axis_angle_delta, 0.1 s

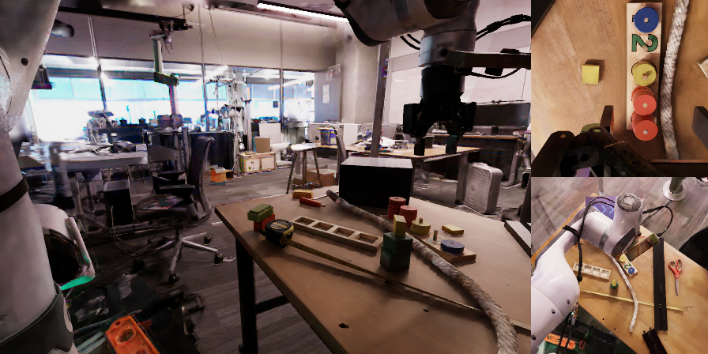R 680 -117 187, 0 -1 -100, -86 51 0, 65. Camera 69 -308 265, 62 75 -22, 77 -64 -3

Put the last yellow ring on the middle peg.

done
